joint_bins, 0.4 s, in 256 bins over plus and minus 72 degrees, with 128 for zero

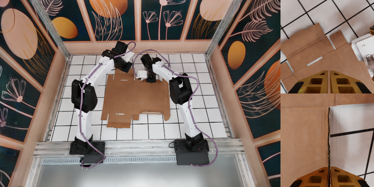R joints 29 137 116 -57 7 -60, 462 -85 42, 23 -1 -97, 97 -5 23, 2. L joints -25 120 113 -54 4 7, 466 73 175, 40 -26 -88, -55 -83 0, 0. Camera -167 2 965, 49 -1 -87, -2 -100 0

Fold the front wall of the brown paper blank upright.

129 129 129 129 128 127 0 128 128 128 128 128 128 1
